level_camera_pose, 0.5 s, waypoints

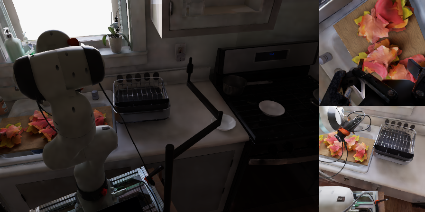R -421 747 977, 9 98 19, -30 21 -93, 87. Camera 936, 0 61 79, 100 -1 0
R395687494509598519470521407087

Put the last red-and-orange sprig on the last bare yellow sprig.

R370672492501600504409503459087
